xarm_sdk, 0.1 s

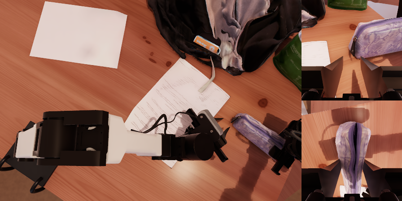R 364 -270 71, 8 10 -99, -99 15 -6, 40. L 336 -125 44, 75 -46 -46, -45 -88 14, 29. Camera 147 11 753, 20 12 -97, 52 -86 0
right.set_servo_cartesian([363.9, -269.5, 70.8, -176.4, 6.1, -98.4])
right.set_gripper_position(388)
left.set_servo_cartesian([336.4, -124.6, 44.3, 163.2, -61.0, -12.5])
left.set_gripper_position(281)

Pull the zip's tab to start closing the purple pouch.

right.set_servo_cartesian([363.9, -269.4, 70.9, -176.4, 6.1, -98.4])
right.set_gripper_position(0)
left.set_servo_cartesian([340.2, -127.0, 42.2, 162.8, -61.1, -12.1])
left.set_gripper_position(274)
